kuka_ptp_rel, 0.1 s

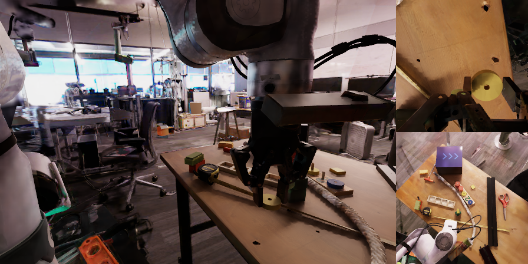R joints -12 -12 -13 -159 -3 147 -83, 354 -151 81, 1 2 -100, -87 49 0, 36. Camera 69 -308 265, 62 75 -22, 77 -64 -3

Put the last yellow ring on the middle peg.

PTP_REL {A1 1.38, A2 3.50, A3 0.62, A4 4.22, A5 0.83, A6 -0.69, A7 1.13}
GRIP(25.2)
